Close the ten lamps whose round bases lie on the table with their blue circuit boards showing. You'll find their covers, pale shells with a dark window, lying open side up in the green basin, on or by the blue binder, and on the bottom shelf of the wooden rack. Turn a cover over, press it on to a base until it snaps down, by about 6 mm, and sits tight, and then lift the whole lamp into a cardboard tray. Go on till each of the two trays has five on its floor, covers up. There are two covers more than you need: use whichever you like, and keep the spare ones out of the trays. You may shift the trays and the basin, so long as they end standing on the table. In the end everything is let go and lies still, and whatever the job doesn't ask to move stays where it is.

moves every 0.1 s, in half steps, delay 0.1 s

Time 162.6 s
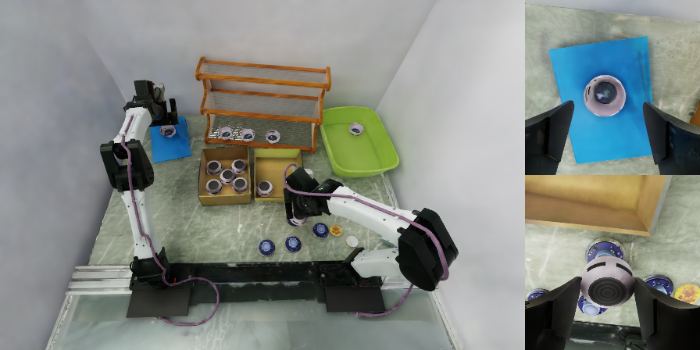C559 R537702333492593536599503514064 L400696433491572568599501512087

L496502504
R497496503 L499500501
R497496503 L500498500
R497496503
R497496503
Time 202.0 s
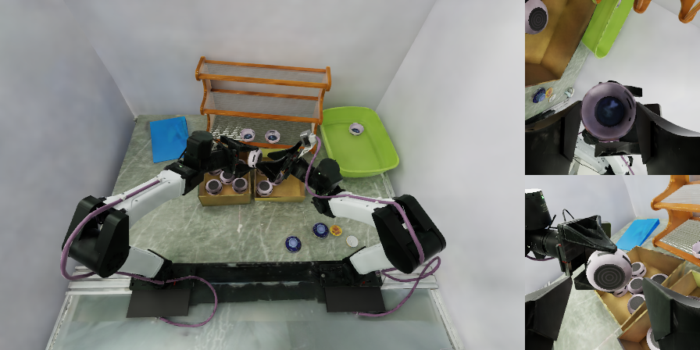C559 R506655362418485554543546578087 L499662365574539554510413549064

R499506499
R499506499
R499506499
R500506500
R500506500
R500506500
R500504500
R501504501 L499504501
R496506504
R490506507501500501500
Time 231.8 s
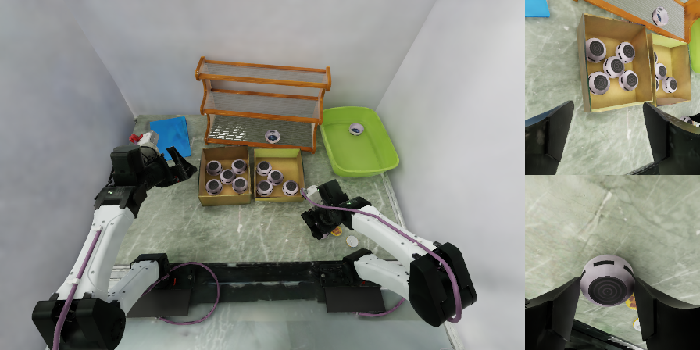C559 R556711324480595524578500562064 L441667355532552579588452496087

R512524475489500494490
R510524476489500494490
R510524476489500494490
R509524475489500494490
R510524476489500494490
R510524476489500494490
R510524476489500494490
R509514480493500496490
R506506486497500500490
R500476500508496503490
R494450511518492507490
R482410536522480509490
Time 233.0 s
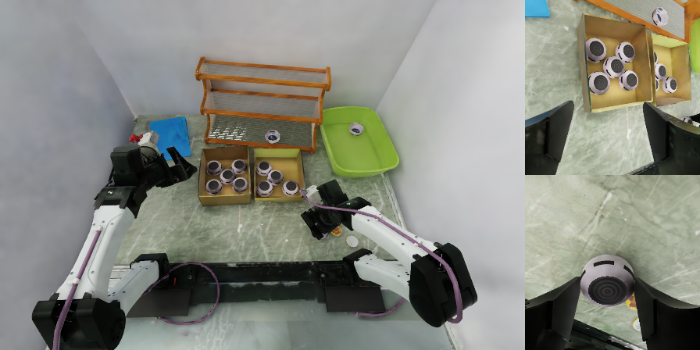C559 R556710324479594527578499563064 L441667355532552579588452496087

R472378563525468509490
R460362591520454503490
R458368601513444496490
R456400604506438489490
R454424605502434487490
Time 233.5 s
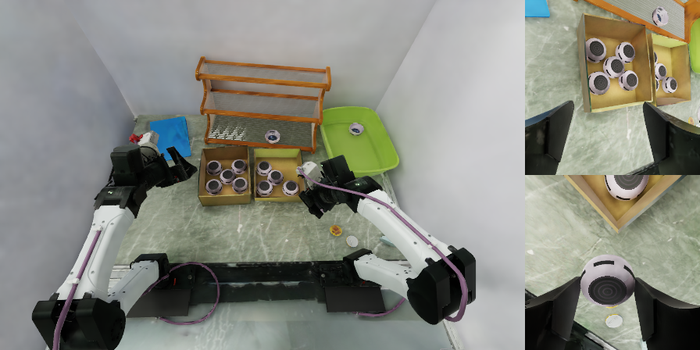C559 R546684345468589534558491581064 L441667355532552579588452496087

R450462615502434487490
R447488626503434489490
R444510635504434490490
R439520639506432492490
R445516628507438493490
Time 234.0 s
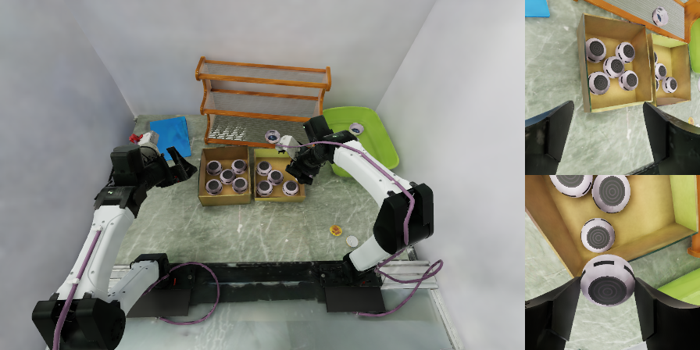C559 R534684373464591522524486596064 L441667355532552579588452496087

R451512614509444495490
R466504577504456496490
R478498549503466497490
R490496518499478499490
R497494503497484500490
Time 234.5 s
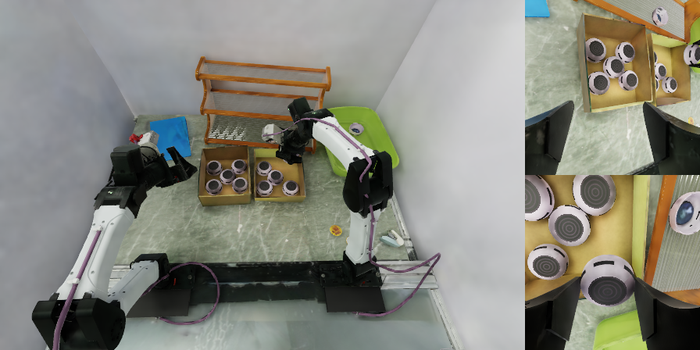C559 R528687388462591518503481598064 L441667355532552579588452496087

R501494496494490500490
R501496496496494501490
R501496496496496501490
R502498493
R502498493
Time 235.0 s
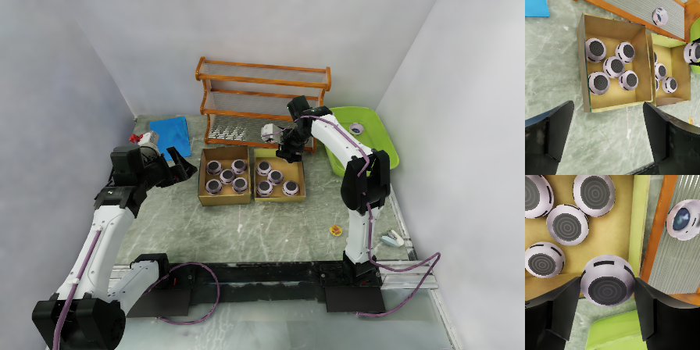C559 R528686388462591517499482598064 L441667355532552579588452496087

R502498493
R503498494
hold
hold
hold
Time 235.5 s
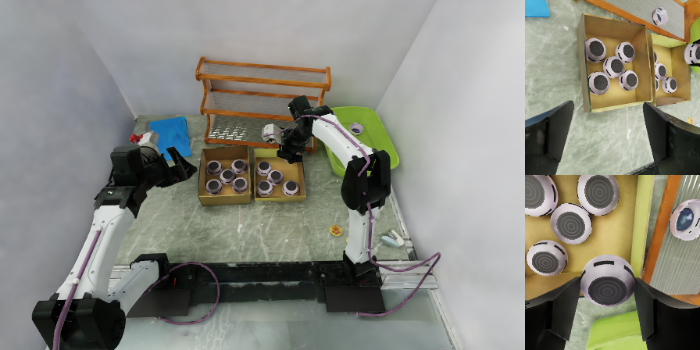C559 R528686387461591515499483599064 L441667355532552579588452496087

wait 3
R499508501499500499490
R499516501497500497490
R501542501492500494490
R503564500487502493490
R503584500483502491490
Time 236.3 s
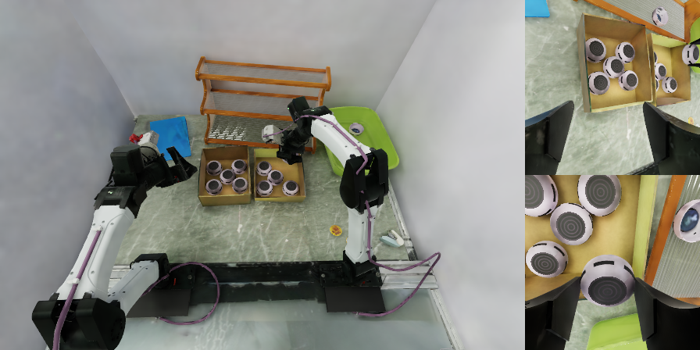C559 R528692387463592510498489599064 L441667355532552579588452496087

R504596501482500490490
R506586503486500491490
R504572504490500493490
R503544509497500494490
R504528510500502494490
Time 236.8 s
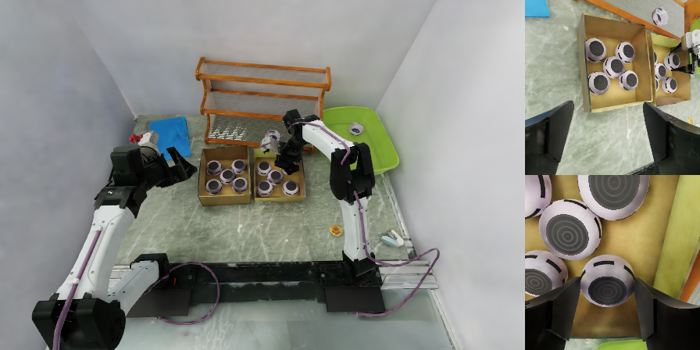C559 R529708386467594499498500600064 L441667355532552579588452496087

R504518510
R504514510
R503510509
R504506507
R506506506
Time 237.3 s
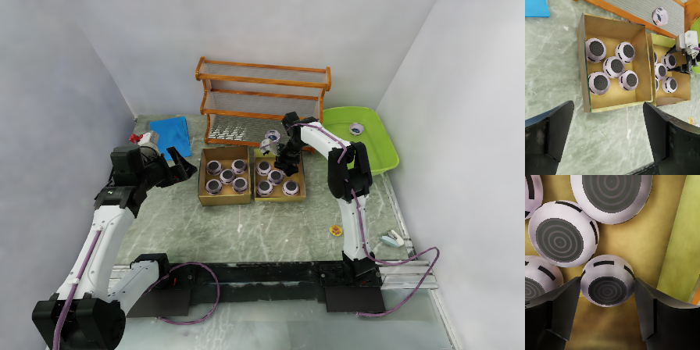C559 R528710387467594499498500600064 L441667355532552579588452496087

R506506503
R506506503
R506506503
R506506500
R506506500
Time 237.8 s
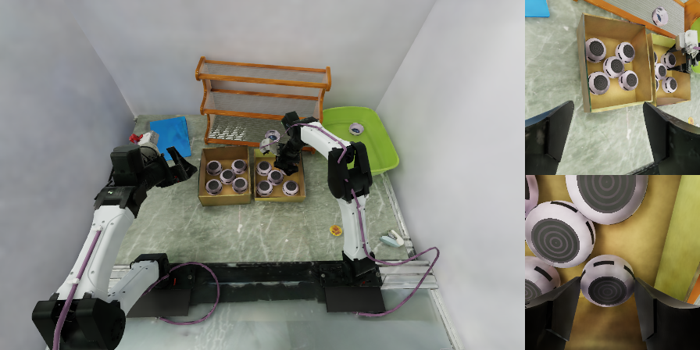C559 R528710388468595500498499600064 L441667355532552579588452496087

R503506497
R503506494
R502504493
R502504493
R500504492
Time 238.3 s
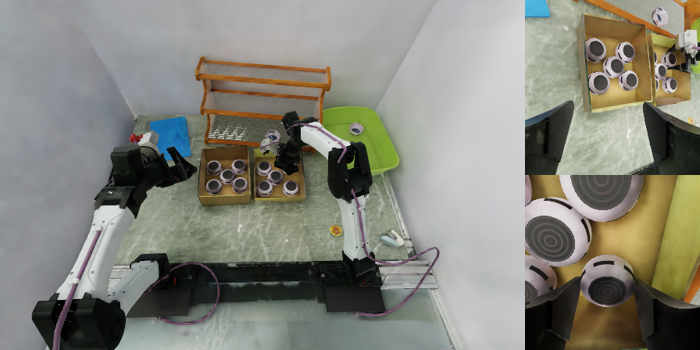C559 R529710388469595501498498600064 L441667355532552579588452496087

R500504494
R500502494
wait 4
R499502499
R499504499497498500490
R499508499
R500512500
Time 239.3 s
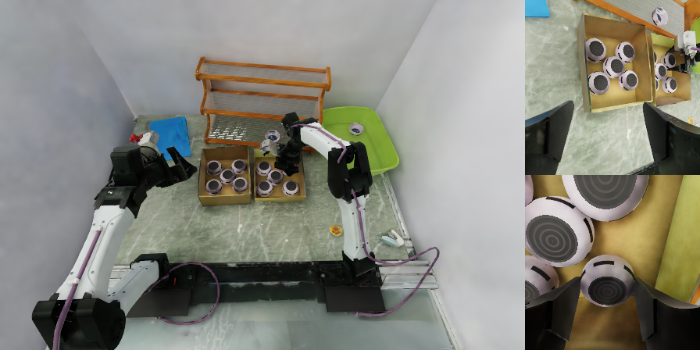C559 R529711388469595500499499600064 L441667355532552579588452496087

R499510501497500500514
R497510500497498500511
R497500500499498501509
R497488503503498503500
R497458506508498503500
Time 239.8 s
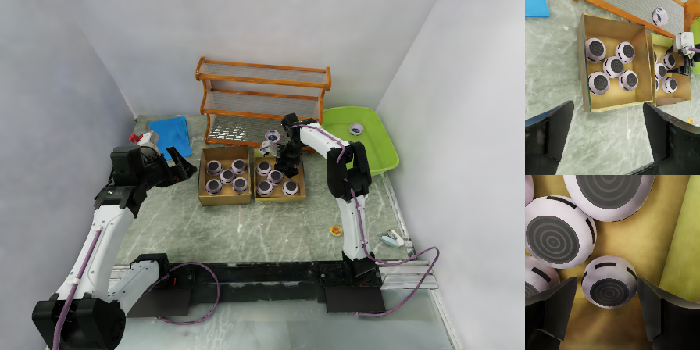C559 R529711387469595500499500600074 L441667355532552579588452496087

R497430506514498506500
R508388511520498509500
R519348517524498510500
R542328526524498510500
R563324539522498509500
R566354537517496506514
R559390521508494506514
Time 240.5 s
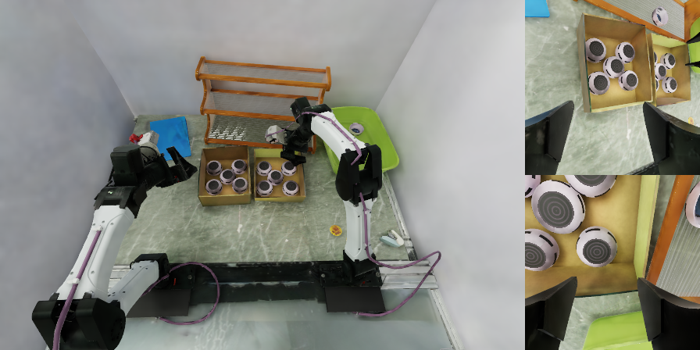C559 R537688394467594512502488599077 L441667355532552579588452496087

R533432499501492504510
R510462487499490504500
R499482487497492503500
R496486493500492503500
R493486498501494504500
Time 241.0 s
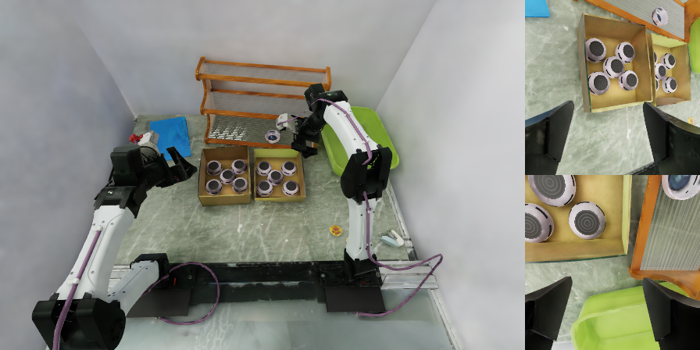C559 R542682393467594511501489599087 L441667355532552579588452496087

R493484501504494504500
R494484503504494504500
R496486504504496504500
R496486504
R499492501
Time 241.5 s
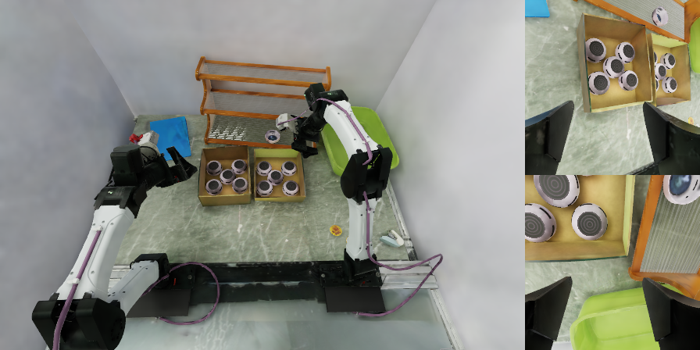C559 R541680393465593511498488599087 L441667355532552579588452496087

R501496501
hold
hold
hold
hold
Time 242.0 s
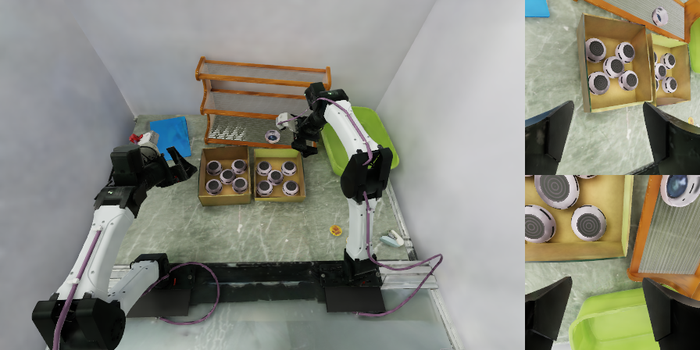C559 R541680393464593511498488599087 L441667355532552579588452496087

hold
hold
hold
hold
hold
